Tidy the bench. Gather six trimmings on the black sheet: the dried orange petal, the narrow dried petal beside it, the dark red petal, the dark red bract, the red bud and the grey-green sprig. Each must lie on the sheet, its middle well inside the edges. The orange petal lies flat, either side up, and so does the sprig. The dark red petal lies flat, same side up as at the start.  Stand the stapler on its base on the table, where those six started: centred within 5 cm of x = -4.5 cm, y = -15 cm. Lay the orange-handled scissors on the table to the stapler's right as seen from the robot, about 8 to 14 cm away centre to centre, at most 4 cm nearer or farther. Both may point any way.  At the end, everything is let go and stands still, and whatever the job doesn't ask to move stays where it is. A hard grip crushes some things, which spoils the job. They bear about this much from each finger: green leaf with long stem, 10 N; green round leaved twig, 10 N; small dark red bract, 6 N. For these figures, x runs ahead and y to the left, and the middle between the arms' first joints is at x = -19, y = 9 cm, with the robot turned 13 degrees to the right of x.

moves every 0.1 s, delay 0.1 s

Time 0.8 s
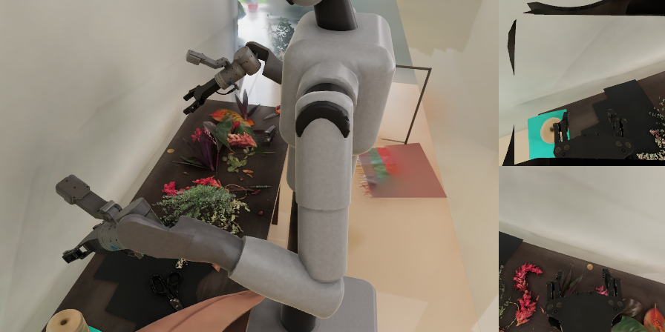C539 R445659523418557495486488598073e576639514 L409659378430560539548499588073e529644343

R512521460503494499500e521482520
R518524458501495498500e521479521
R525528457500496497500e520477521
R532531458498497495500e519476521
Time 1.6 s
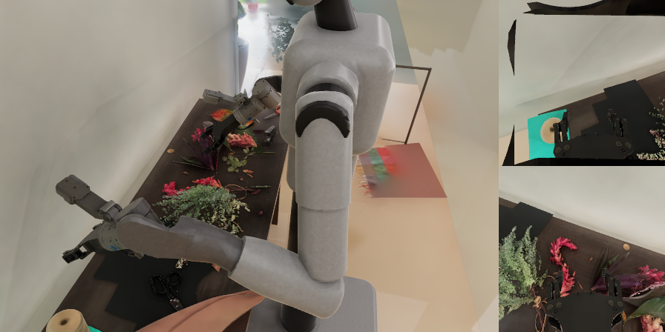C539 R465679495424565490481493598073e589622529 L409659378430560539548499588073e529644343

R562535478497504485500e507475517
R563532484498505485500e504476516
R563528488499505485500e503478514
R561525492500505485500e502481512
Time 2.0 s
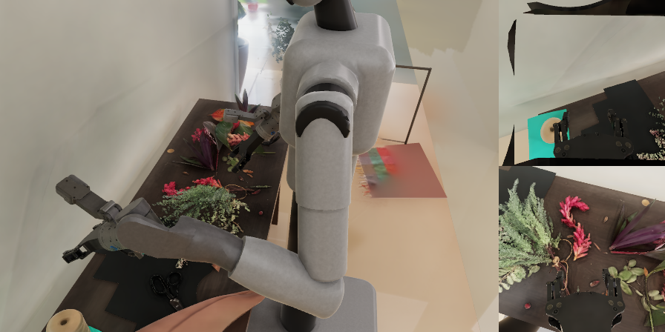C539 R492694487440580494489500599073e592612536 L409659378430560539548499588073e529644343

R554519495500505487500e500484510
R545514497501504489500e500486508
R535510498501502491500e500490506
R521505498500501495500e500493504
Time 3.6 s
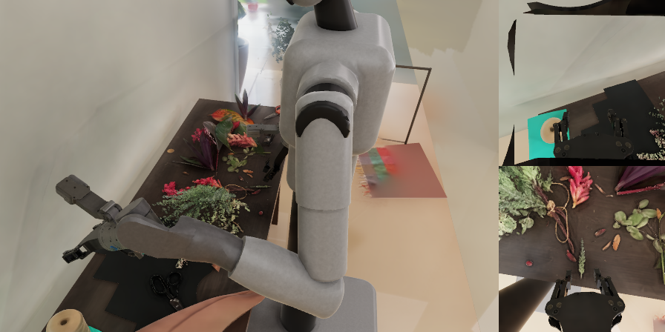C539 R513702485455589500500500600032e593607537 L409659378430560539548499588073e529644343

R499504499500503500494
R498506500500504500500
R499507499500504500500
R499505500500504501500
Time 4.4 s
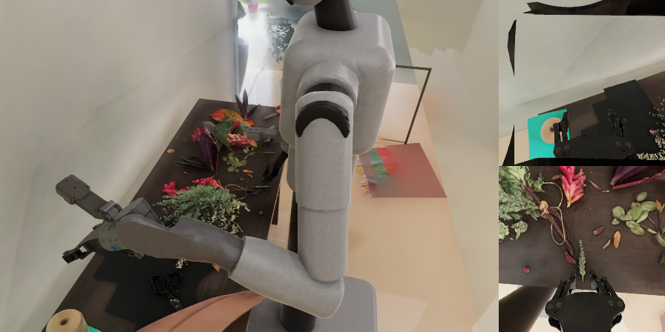C539 R513705485454589503507500600027e595611533 L409659378430560539548499588073e529644343

hold
R498502500
R497504500
R496505500
R497506500
R498506500500499499500
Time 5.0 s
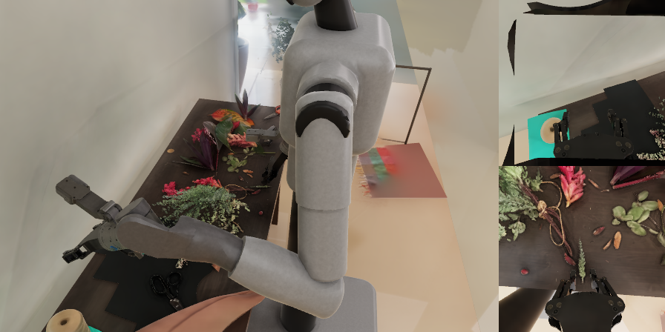C539 R512707485455589504508500600027e595612533 L409659378430560539548499588073e529644343

R498505499
R498503499
R499503499
R500503499
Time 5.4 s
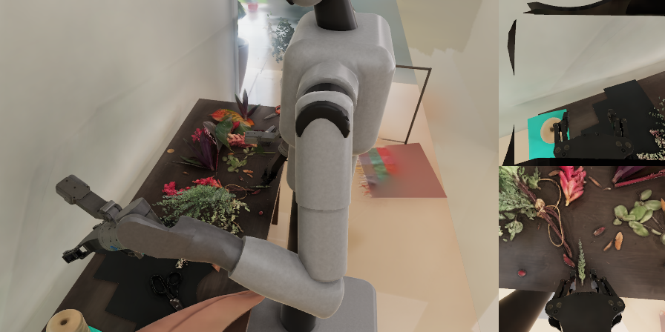C539 R511709486455589504507499600027e594614532 L409659378430560539548499588073e529644343

R499502499
R499502499
R499502499
R499502499
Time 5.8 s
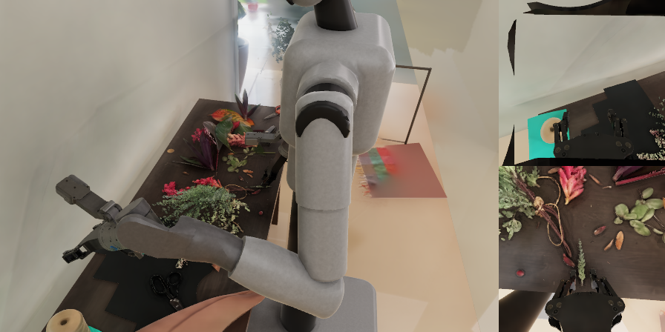C539 R512710486456589504507499600027e594614532 L409659378430560539548499588073e529644343

R498502499
R498502499
R499502499
R499502499
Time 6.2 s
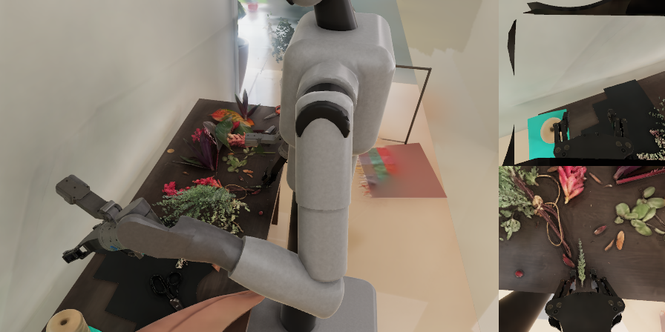C539 R512711486455589504507499600027e594614532 L409659378430560539548499588073e529644343

R499502499
R499502499
R499502499
R498502499
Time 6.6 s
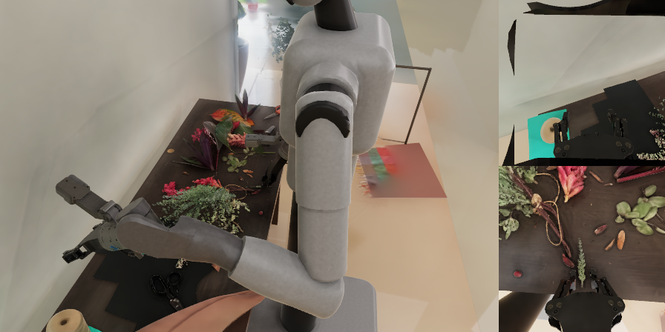C539 R512712486456590504507499600027e594615531 L409659378430560539548499588073e529644343

R498502499
R499502499
R499502499
R499502499
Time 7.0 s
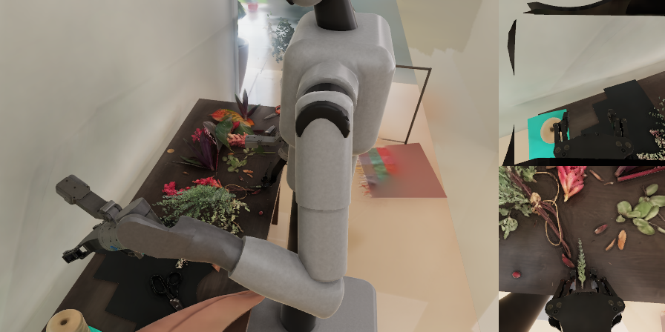C539 R512712486456590504507499600027e594615531 L409659378430560539548499588073e529644343

R498502499
R499502499
R499502499
R499502499
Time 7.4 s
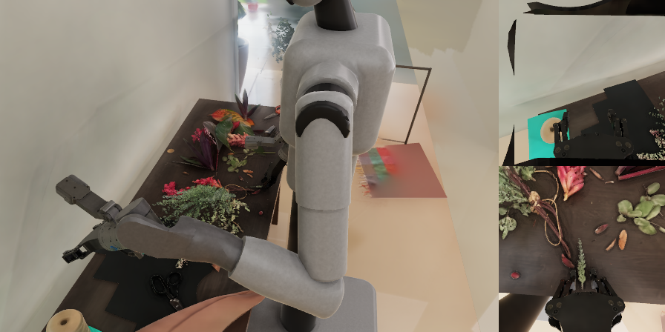C539 R512713486456589504507499600027e594616531 L409659378430560539548499588073e529644343

R499502499
R498502499
R499502499
R500500500
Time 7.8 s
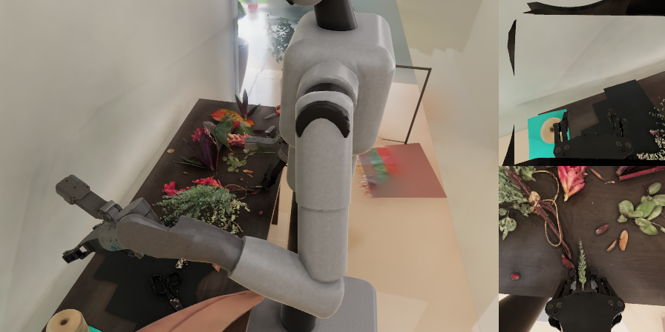C539 R511714485455589504507500600026e594616531 L409659378430560539548499588073e529644343

R500500500
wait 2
R500500500500500500483
R500500500500500500483
R500500500500500500489
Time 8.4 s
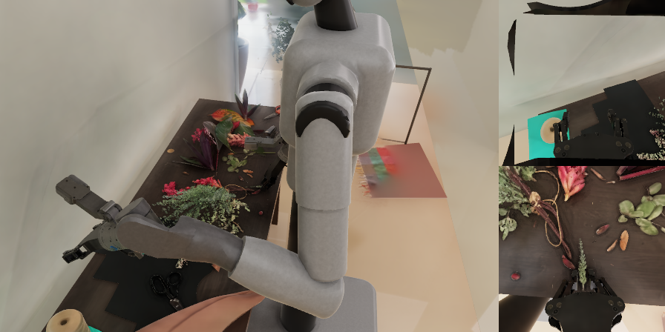C539 R511714485455589503507500600015e594616531 L409659378430560539548499588073e529644343

R500500500500500500495
R500500500500500500495
R500500500500500500495
R500501500500500500505
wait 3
R500498500
R499494500
R500484500
R500477501
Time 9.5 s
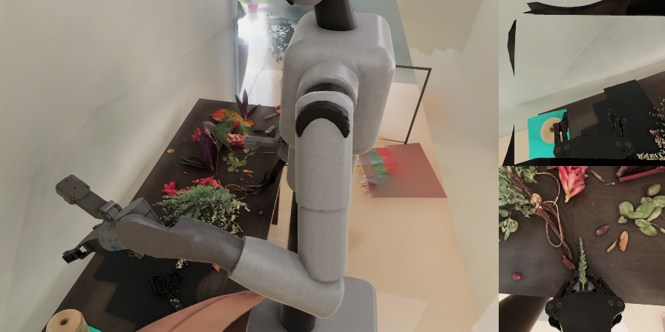C539 R511712485455589503507500600014e594616531 L409659378430560539548499588073e529644343

R501484500
R501494500
hold
hold
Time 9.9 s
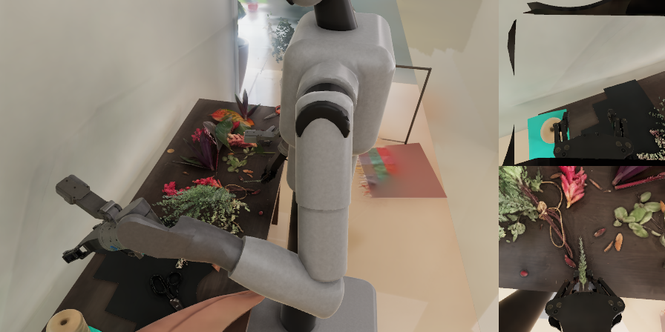C539 R511707485455589503507500600014e594613533 L409659378430560539548499588073e529644343

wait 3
R490487500501499504500
R480474500501499508500
R468466499502498510500
R461464498503496510500
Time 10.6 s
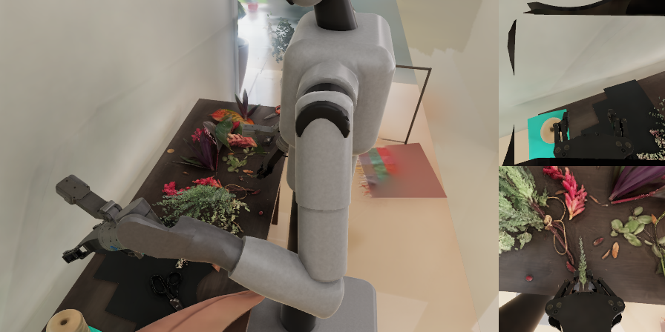C539 R505699485448585504505498600014e593614533 L409659378430560539548499588073e529644343

R463470497500496499500
R470479497498497488500
R466477499497497487500
R465477499497497487500
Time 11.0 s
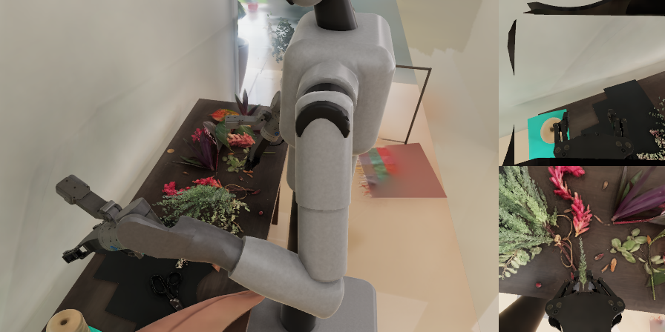C539 R496692484458591501499499600014e587621531 L409659378430560539548499588073e529644343

R454472498499497497500
R443466494500496507500e448515506
R446466490500496509500e445503516
R447467492502495509500
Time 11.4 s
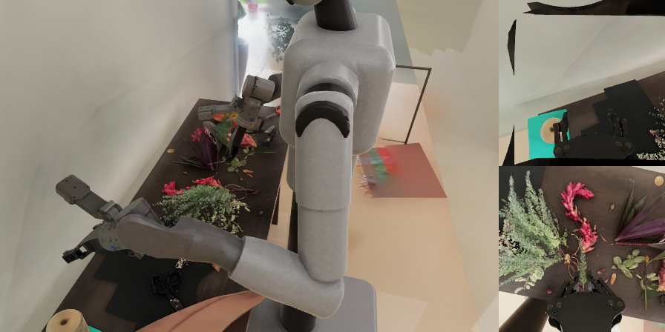C539 R477680481461592497493501600014e566631528 L409659378430560539548499588073e529644343

R448468486501495507500
R449467485501495505500
R454474489502495504500
R459481488502496503500
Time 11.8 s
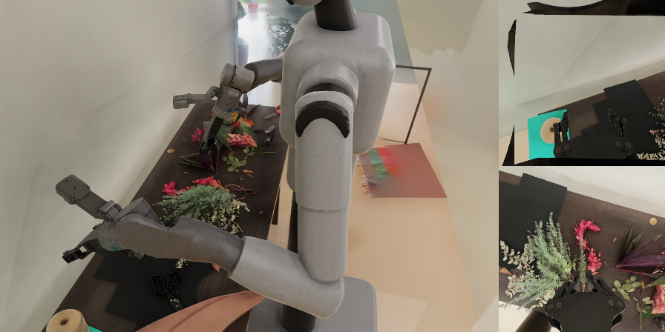C539 R459668475456589494487500599014e543624536 L409659378430560539548499588073e529644343

R466487482501496501500e454482498
R477490489e468482502
R479500487500498501500
R476509482500497500500
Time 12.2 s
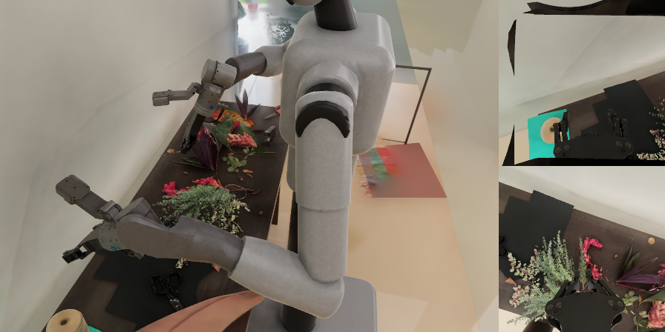C539 R449666470455589493483499599014e528619535 L409659378430560539548499588073e529644343

R473512476500496500500e470496485
R482507484e477488495
R483508486500498501500
R480513479500497501500
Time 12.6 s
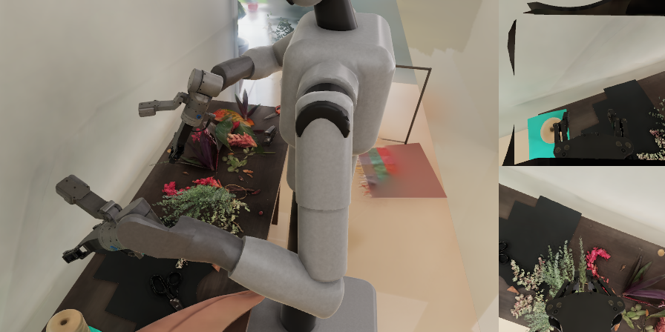C539 R440670463455589491479500598014e519617531 L409659378430560539548499588073e529644343

R480518473500496500500e476499480
R487511482e481493489
R487511484501498500500
R485516477500497500500
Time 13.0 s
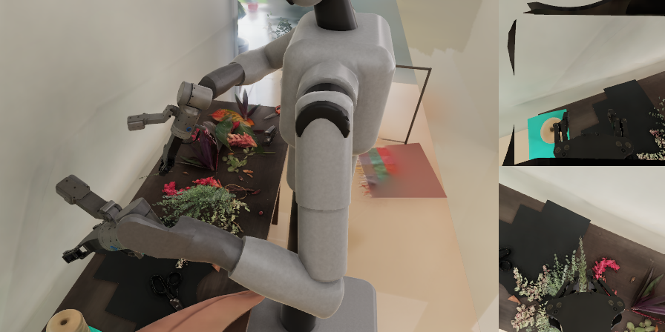C539 R435675456456589489476500597014e513617526 L409659378430560539548499588073e529644343

R485520471499496500500
R490513482
R492514482500498500500
R490519477500497500500
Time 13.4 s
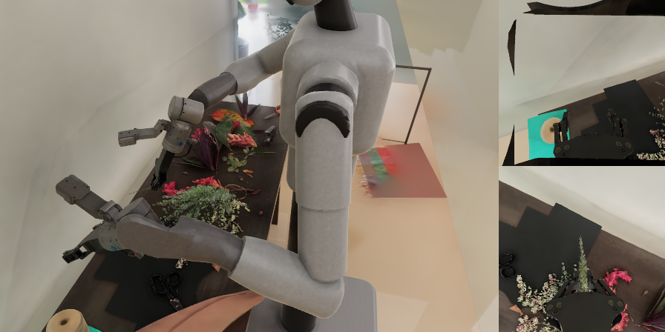C539 R430682447456589487472500596014e508619518 L409659378430560539548499588073e529644343

R491523471500496499500
R493515482
R494517483500498500500
R493523480500498501500
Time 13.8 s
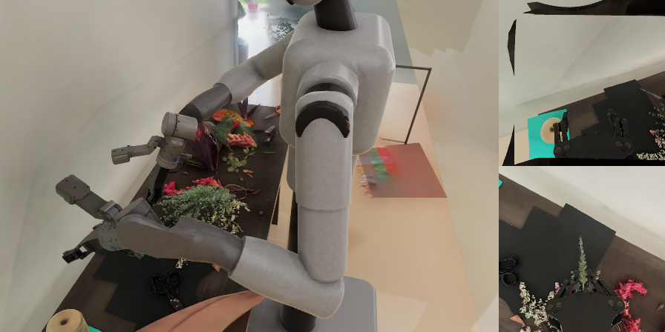C539 R426690438457589486468500595014e505621509 L409659378430560539548499588073e529644343

R495528476500497500500
R498519485
R499518490501498500500
R498520490
